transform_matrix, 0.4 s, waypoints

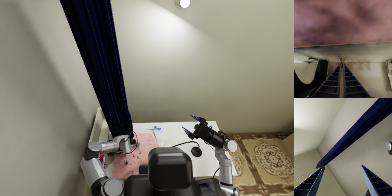R 383 -204 437, 44 81 38, -55 58 -60, 84. L 412 375 18, 17 62 -77, -97 22 -4, 8. Camera -96 56 1184, 68 -2 -73, -5 -100 -1
right matrix: 0.707 -0.552 0.442 0.383 -0.054 0.580 0.812 -0.204 -0.705 -0.598 0.380 0.437; gripper: 0.084
left matrix: -0.147 -0.974 0.171 0.412 -0.754 0.223 0.618 0.375 -0.640 -0.038 -0.767 0.018; gripper: 0.008

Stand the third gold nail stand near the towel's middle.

right matrix: 0.707 -0.552 0.442 0.383 -0.055 0.580 0.812 -0.205 -0.705 -0.599 0.380 0.437; gripper: 0.085
left matrix: -0.153 -0.971 0.182 0.410 -0.758 0.233 0.609 0.369 -0.634 -0.044 -0.772 0.022; gripper: 0.002
